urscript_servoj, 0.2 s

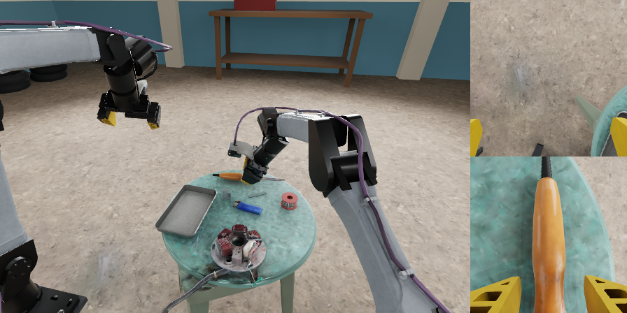R joints 26 152 133 -50 -27 -65, 491 -6 24, 9 55 -83, 99 7 15, 41. L joints -14 101 97 -66 -20 -25, 401 291 216, 40 25 -89, 29 -95 -14, 92. Camera -172 -115 513, 83 18 -53, 21 -98 0
servoj([0.4520, 2.6513, 2.3185, -0.8695, -0.4683, -1.1364]) # right
rq_move(141) # right
servoj([-0.2363, 1.7656, 1.6961, -1.1475, -0.3409, -0.4344]) # left
rq_move(3) # left

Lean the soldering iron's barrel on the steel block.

servoj([0.4527, 2.6664, 2.3203, -0.8691, -0.4632, -1.1368]) # right
rq_move(154) # right
rq_move(0) # left
